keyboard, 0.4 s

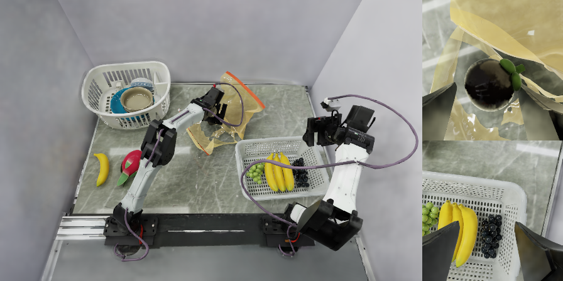R 394 720 456, -15 67 72, 98 1 20, 69. L 15 920 675, 14 80 58, 96 3 -27, 78. Camera 962, 1 86 51, 100 -1 0

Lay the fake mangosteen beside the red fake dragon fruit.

L> d2 f9 w6
